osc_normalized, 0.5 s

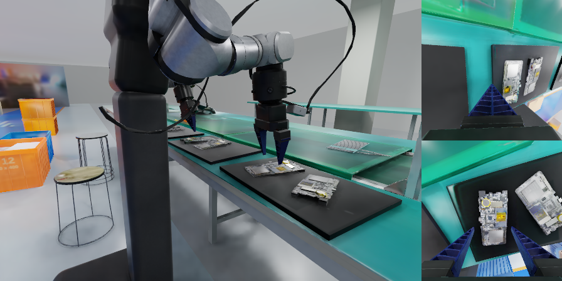R 234 -323 54, 17 -5 -98, -30 -95 0, 86. L 250 199 47, 17 -39 -91, 6 -91 40, 0. Camera -213 -724 232, 50 83 -23, 86 -52 0

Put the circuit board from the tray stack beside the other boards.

[0.006, -0.016, -0.025, -0.003, -0.001, 0.004, -0.66, -0.001, 0.000, -0.018, 0.000, 0.000, 0.000, 1.00]
